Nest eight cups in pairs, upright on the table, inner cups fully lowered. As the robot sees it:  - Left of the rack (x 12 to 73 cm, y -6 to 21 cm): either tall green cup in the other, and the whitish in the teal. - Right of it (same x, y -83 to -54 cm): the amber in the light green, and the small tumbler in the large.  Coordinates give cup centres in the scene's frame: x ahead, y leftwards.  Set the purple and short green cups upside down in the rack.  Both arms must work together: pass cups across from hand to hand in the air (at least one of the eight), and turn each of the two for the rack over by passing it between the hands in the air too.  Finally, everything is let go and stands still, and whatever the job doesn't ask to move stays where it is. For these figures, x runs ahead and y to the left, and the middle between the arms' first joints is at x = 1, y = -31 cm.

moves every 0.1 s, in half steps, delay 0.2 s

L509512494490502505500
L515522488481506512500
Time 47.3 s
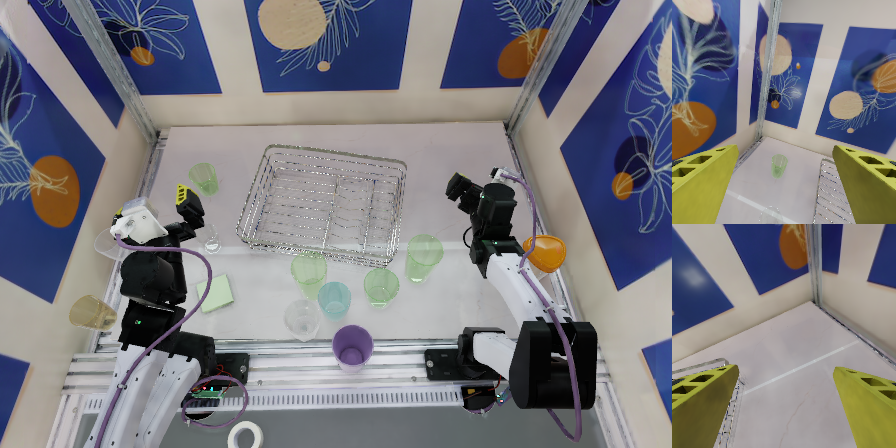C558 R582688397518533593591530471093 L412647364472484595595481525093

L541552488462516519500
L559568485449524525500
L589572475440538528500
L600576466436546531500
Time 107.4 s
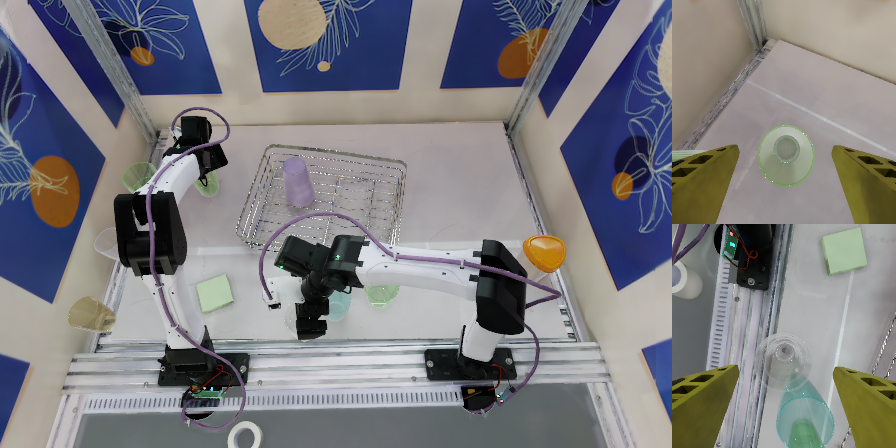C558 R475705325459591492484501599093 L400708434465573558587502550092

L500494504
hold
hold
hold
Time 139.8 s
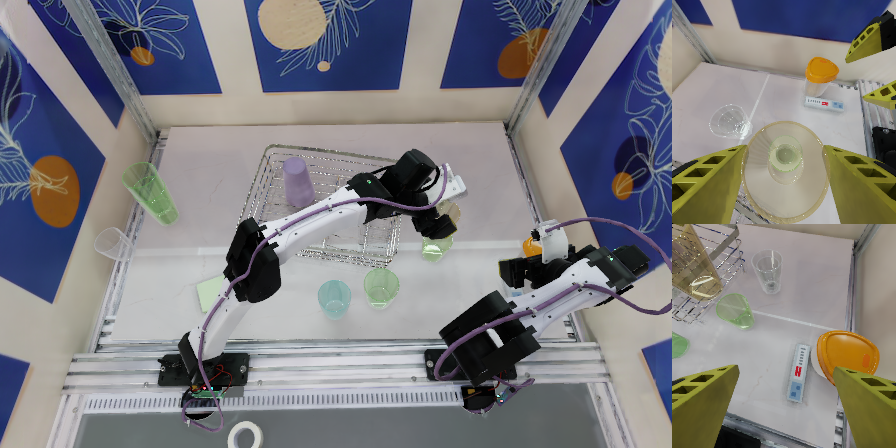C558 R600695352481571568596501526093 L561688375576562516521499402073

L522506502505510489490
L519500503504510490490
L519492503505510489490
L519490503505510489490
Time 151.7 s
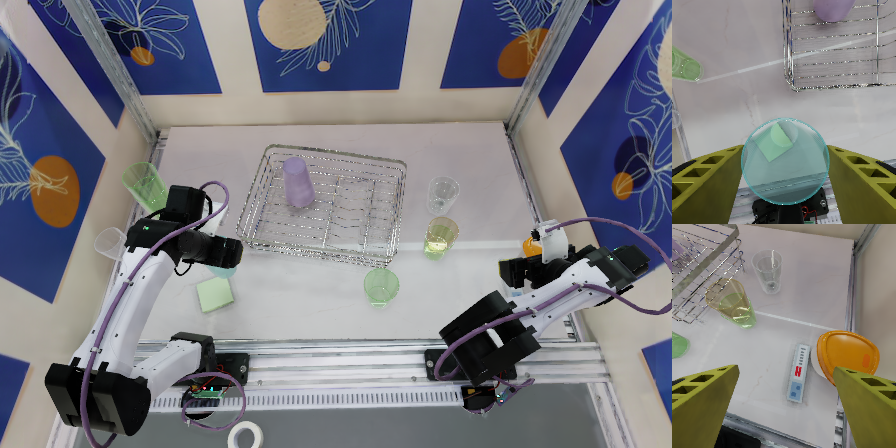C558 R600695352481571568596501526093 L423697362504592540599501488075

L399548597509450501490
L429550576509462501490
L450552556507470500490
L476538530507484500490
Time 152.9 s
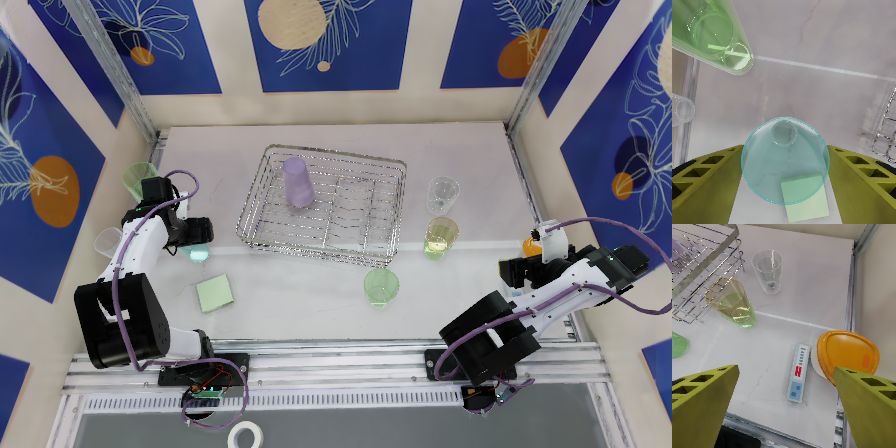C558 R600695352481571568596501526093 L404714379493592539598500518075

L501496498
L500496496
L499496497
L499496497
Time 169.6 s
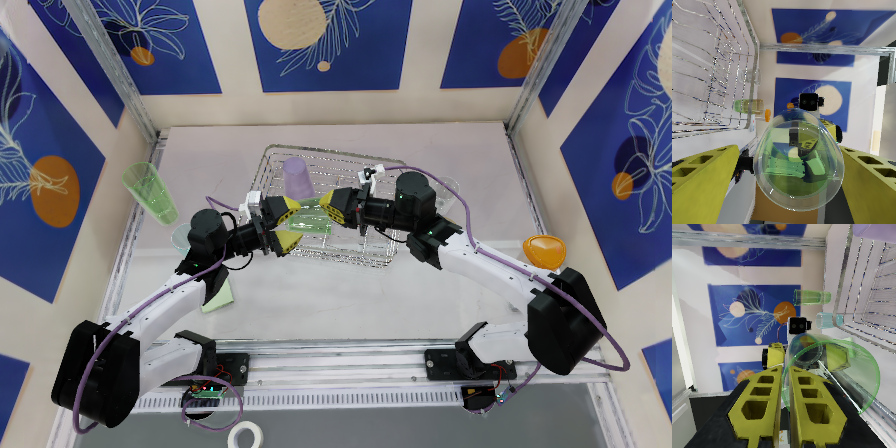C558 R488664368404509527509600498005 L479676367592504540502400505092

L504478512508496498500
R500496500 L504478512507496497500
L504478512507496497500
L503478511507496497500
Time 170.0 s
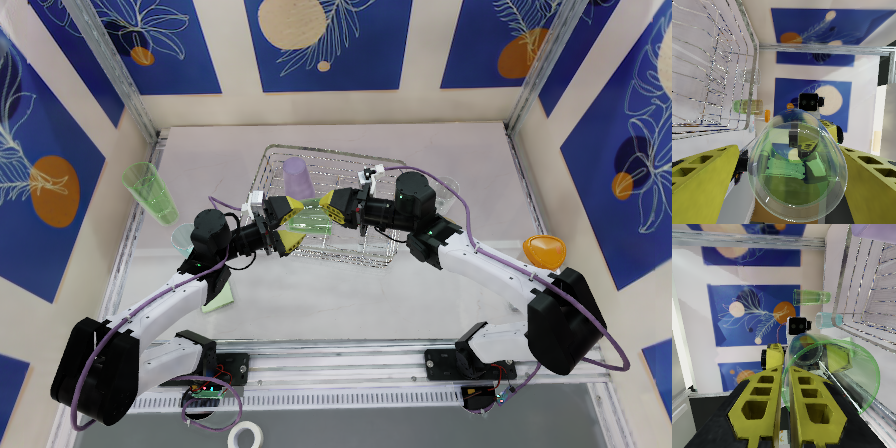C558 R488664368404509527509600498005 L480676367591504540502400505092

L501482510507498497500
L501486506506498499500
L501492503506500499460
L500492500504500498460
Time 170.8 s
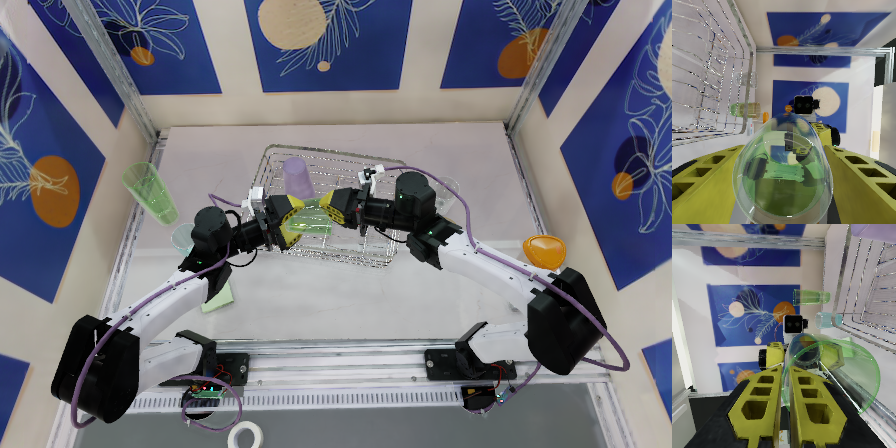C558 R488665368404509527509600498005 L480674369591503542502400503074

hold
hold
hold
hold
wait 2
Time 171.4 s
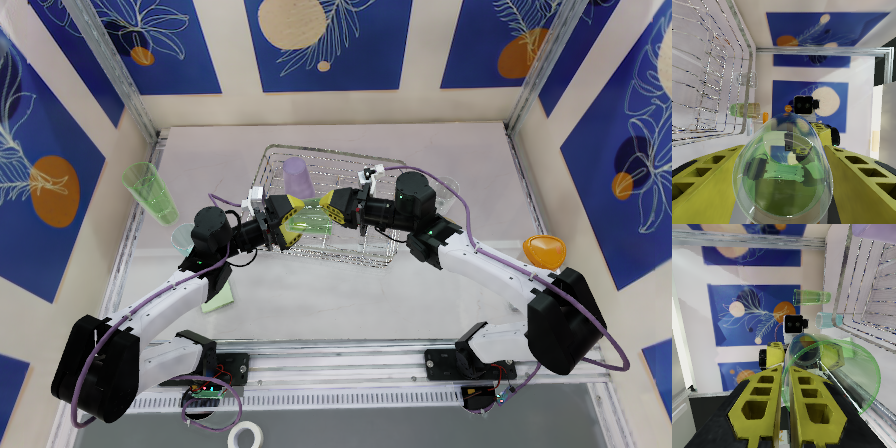C558 R488664368404509527509600499005 L480673369591502542501400502074

hold
R500500500500500500536
R500500500500500500536
R500504500498502499524
R500512500 L501504498
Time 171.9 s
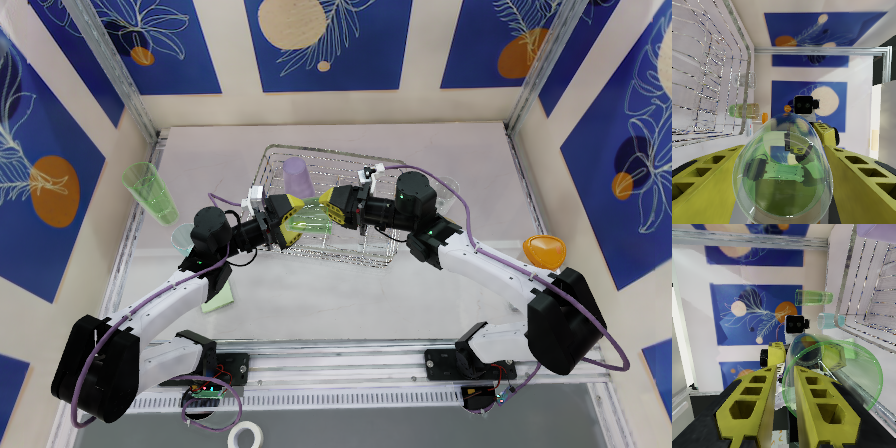C558 R488663368404506527507600501039 L480673369591501542501400500074

R500514500495502497500 L501504498
R500514500495502497500 L501504498
R503516495493500496500 L500504500
R508518491493498496500 L500504500
R521522485494494494500 L500504500
R533526478493490493500 L500504500
R569528473493488493500
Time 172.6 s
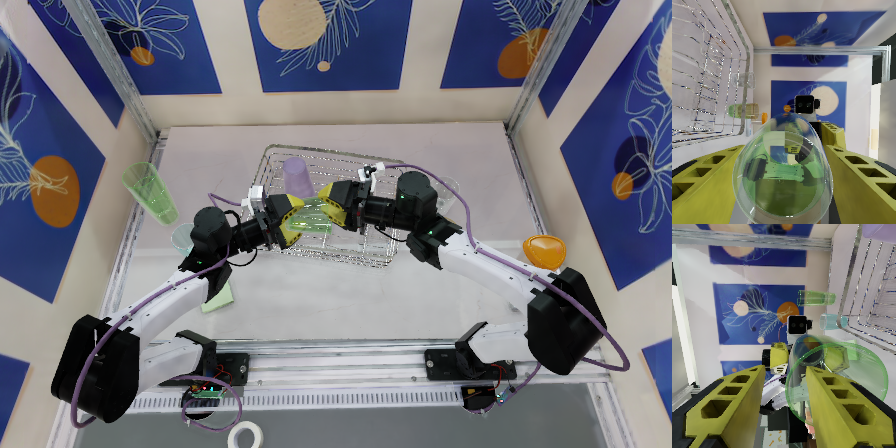C558 R488662368404506527506600501039 L480673369591501542501400500074

R597530469493486493500 L500502500500502504490
R615526475494490494500 L499512502497504512490
R614520480495490497500 L497520501497506519490
R586520488495494497540 L492530505500512531490
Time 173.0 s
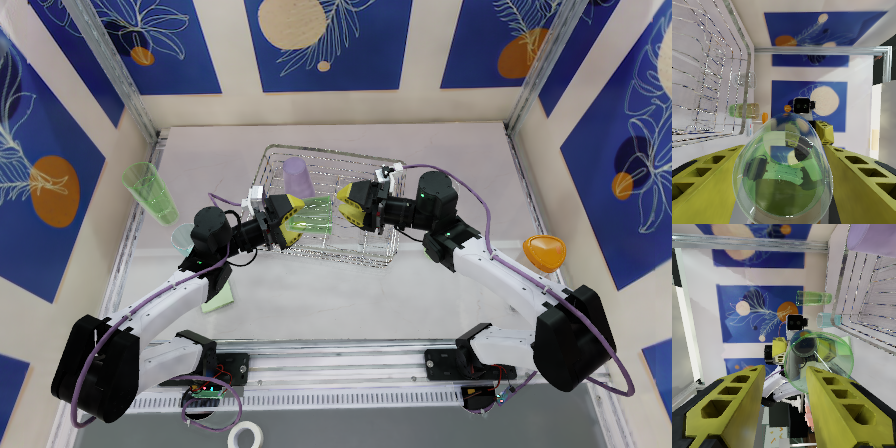C558 R503662368404505527506600501039 L481673369591503542503400502074

R560522495493498496540 L488542504498516541490
R528526489492496495534 L476544511502516553490
R511526486492494495514 L468548513504518564490
R503526483493494496508 L462554516509522576490
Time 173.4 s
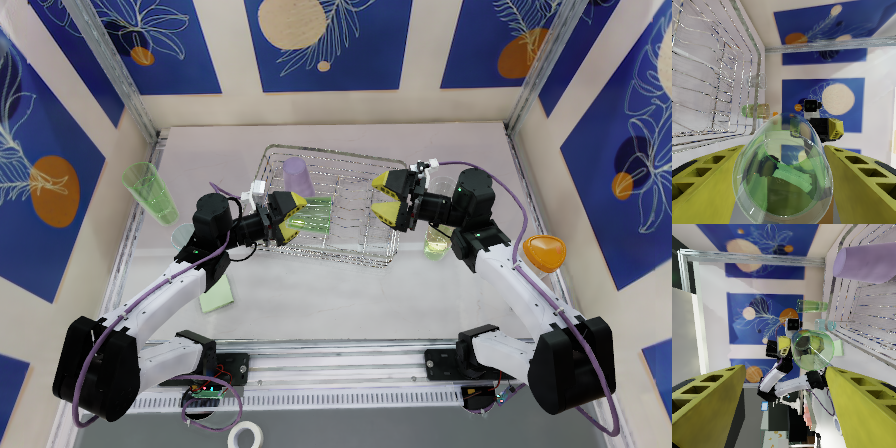C558 R515661370405504530505600502082 L480674371591515540516401500074

R502524485493494496500 L455562515509526584490
R503524488494496494500 L449574520513528596490
R502524489494496494500 L442582525515528604490
R503522492495498497500 L436590538518526611490
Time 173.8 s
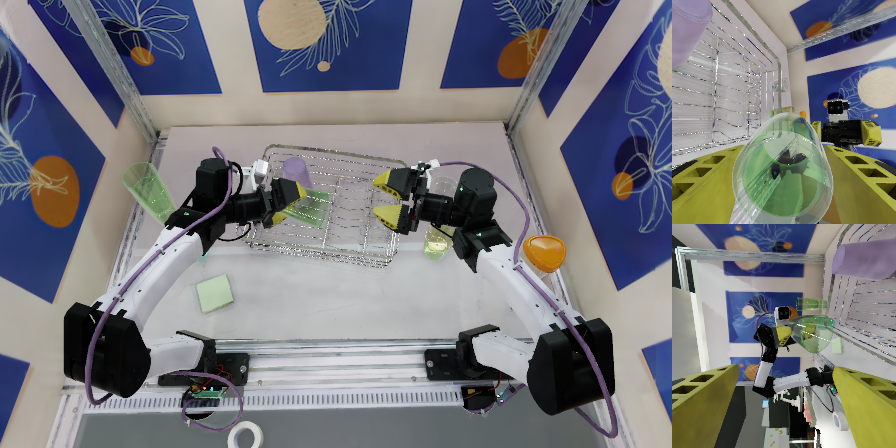C558 R515661369404505529505600501092 L477675378584541536548413488074

R502516494 L434592546520526612490
R502510497 L442598555523524609490
L448600564526522606490
L454620554521520594490
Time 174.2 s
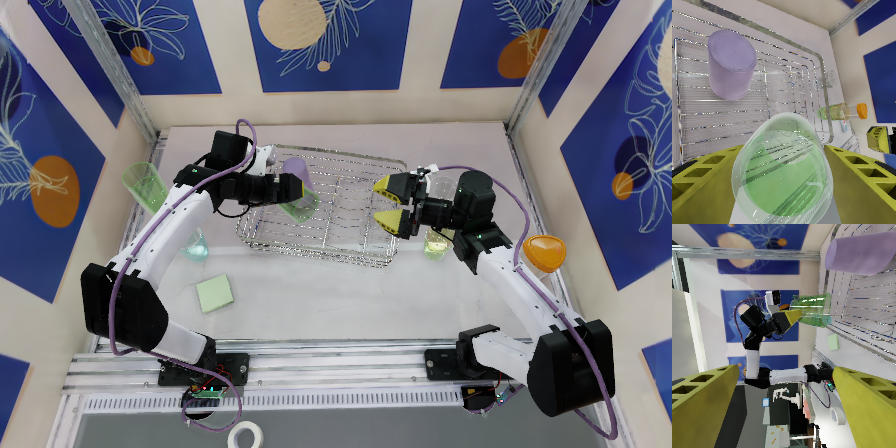C558 R515664368404507527507600499092 L471683389558573537582450471074

L460634545516516583490
L469628527507510556490
L479620515502506534490
L483594501498500515490
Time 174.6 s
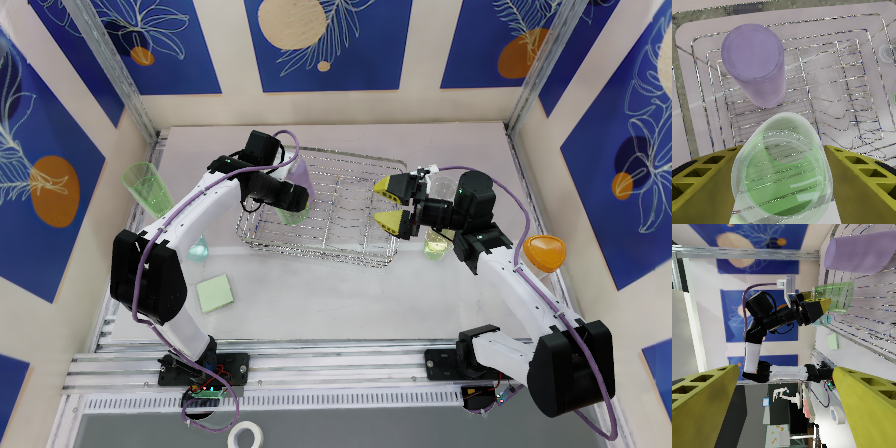C558 R516664368404507527507600499092 L467699396527588540590491458074

L490568494497498505490
L494546491
L495538492
L494530491
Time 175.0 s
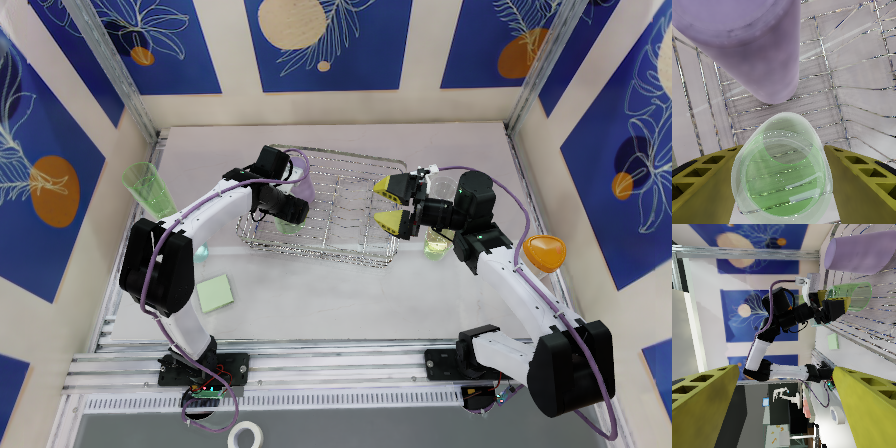C558 R516664368404507527507600499092 L466711397519590540590500457074

L495528490
L493528489493498503490
L492530486493498503490
L491530485492498502490
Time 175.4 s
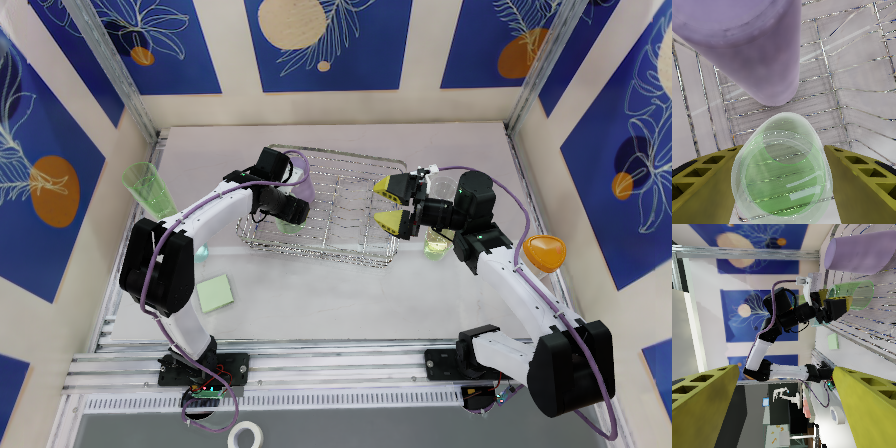C558 R516664368404507527507600499092 L466711398520589541590500457074

L492526486493498503490
L495518492
L498510496
L498506499
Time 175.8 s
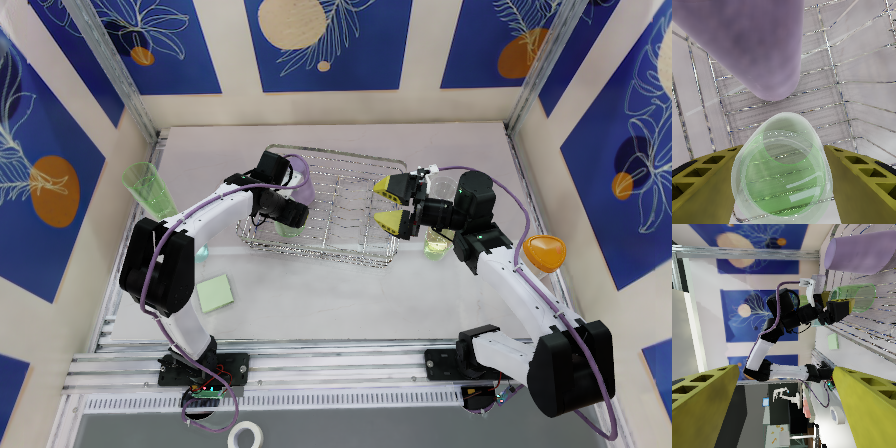C558 R516664368404507527507600499093 L465714396519590539590500457074

L498504499
L499504497
L499504497
L499504497
L499504497
L499504497
L499504497
L499504497
L499504497
L499504497
L498498496497500501520
L499490494497500501520
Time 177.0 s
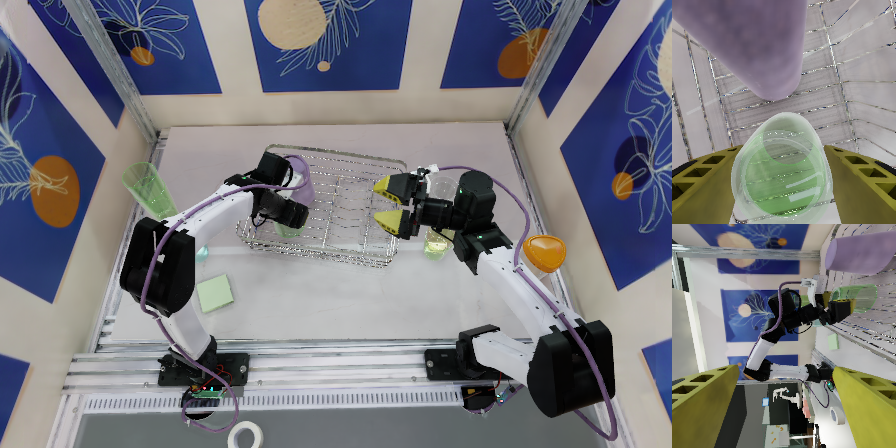C558 R516664368404507527507600499093 L465715396519590539590500457074

L495478490494500501518
L492464483493502503500
L491432480493502503500
L493398484494502501500
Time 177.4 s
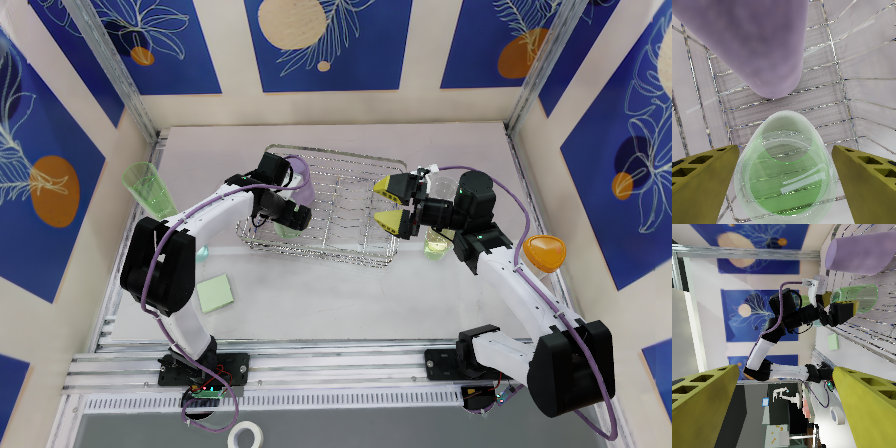C558 R516664368404507527507600499093 L464716395517592536590500457092

L498376496
L499372497
L500390500505502496500
L501410503508502495500
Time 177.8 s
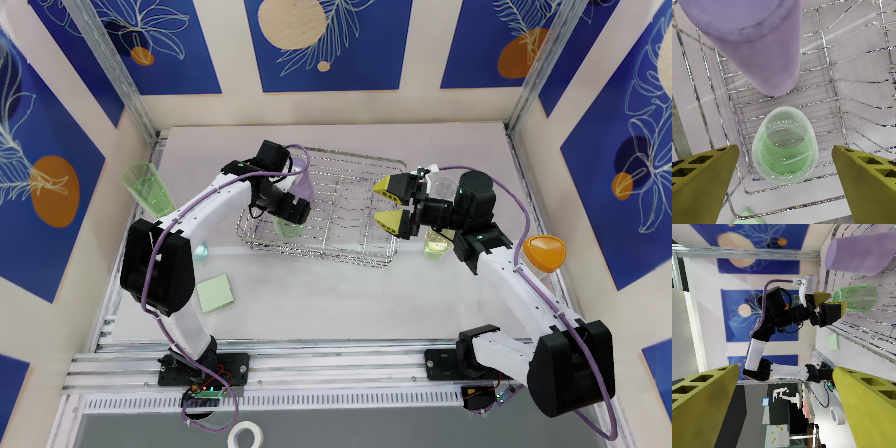C558 R516664368404507527507600499093 L465705395517592535590500457092

L499440497
L498454496
L498460496
L499460497
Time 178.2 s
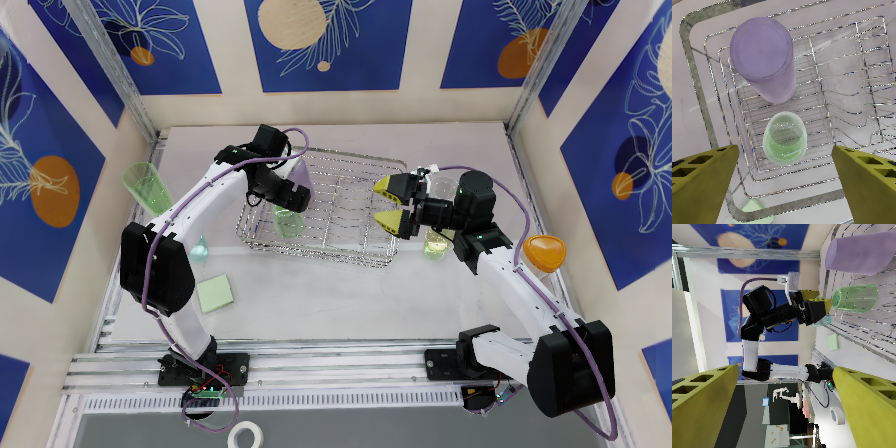C558 R516664368404507527507600499093 L465697397517591537590500457092

L499460497
L498460499505502496500
L500464500507502497500
L498470499
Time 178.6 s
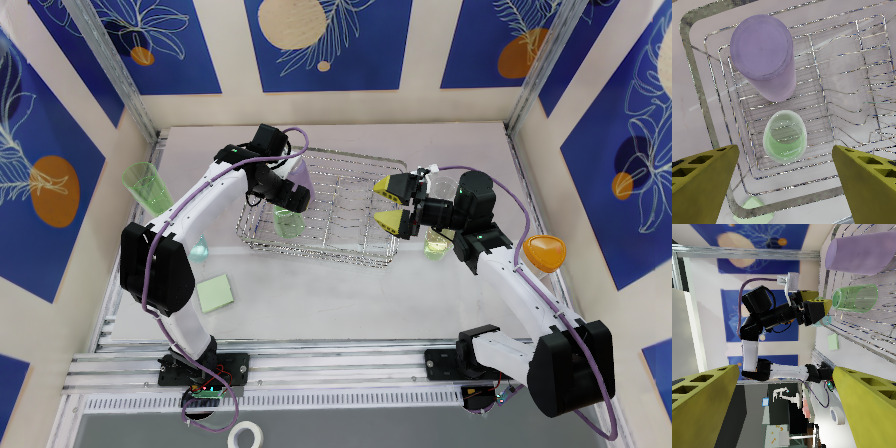C558 R516664368404507527507600499093 L465696396517592536590500457092

L498480496
L499484497
L500490500
L501496503
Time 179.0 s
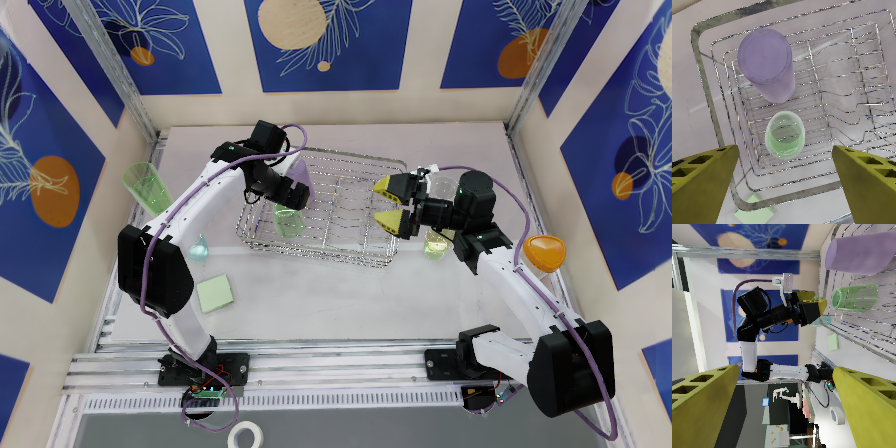C558 R516664368404507527507600499093 L465693396518591538590500457092

hold
hold
hold
hold
hold
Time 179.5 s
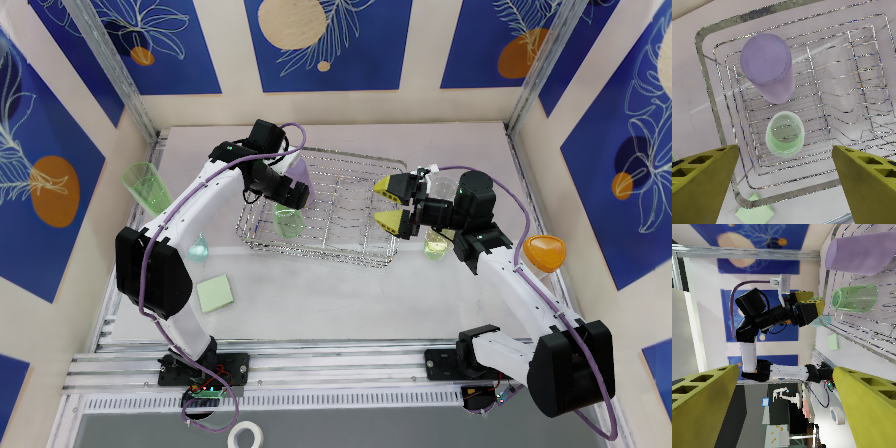C558 R516664368404507527507600499093 L465692396518591538590500457092

hold
hold
hold
hold
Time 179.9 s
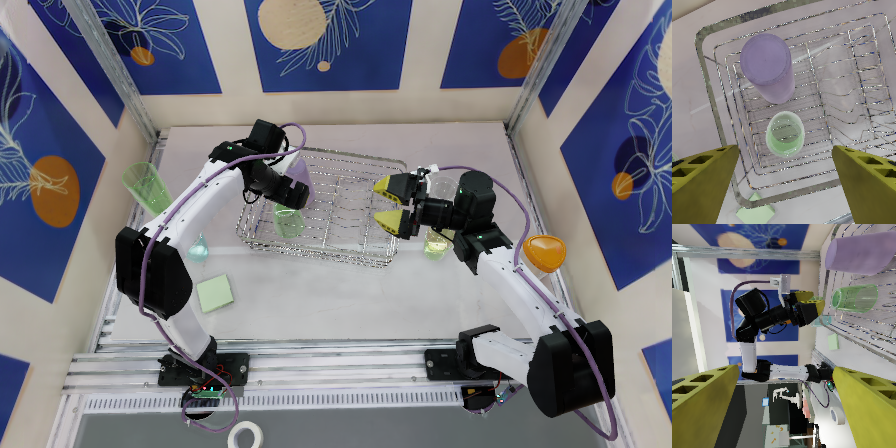C558 R516664368404507527507600499093 L465692396518591538590500457092

hold
hold
hold
hold
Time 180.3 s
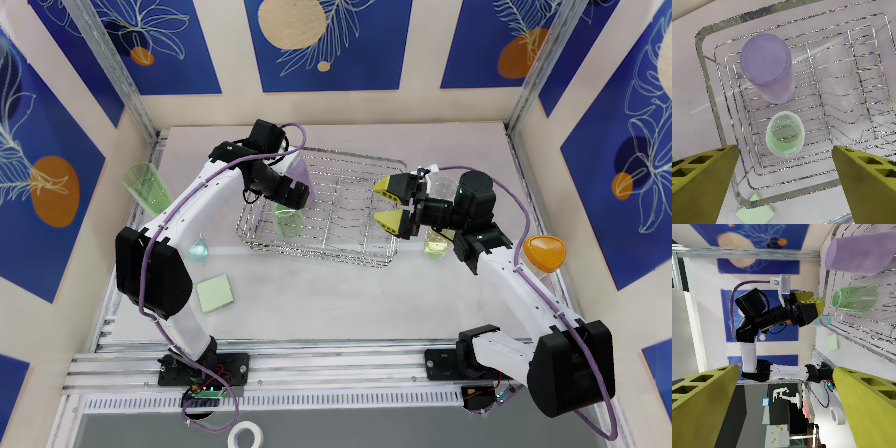C558 R516664368404507527507600499093 L465692396518591538590500457092

done
